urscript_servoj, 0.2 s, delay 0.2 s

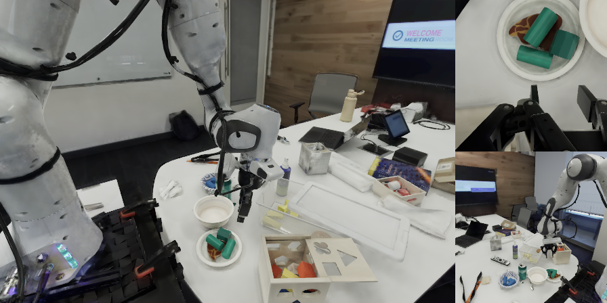R joints 4 31 -10 -133 9 152 22, 446 -62 138, -21 2 -98, 60 79 -11, 46. Camera 133 -493 636, 46 76 -46, 85 -52 0
servoj([0.0612, 0.5459, -0.1742, -2.3225, 0.1627, 2.6467, 0.3923])
rq_move(121)

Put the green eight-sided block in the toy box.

servoj([0.1261, 0.6353, -0.1927, -2.2454, 0.2440, 2.5668, 0.6517])
rq_move(120)
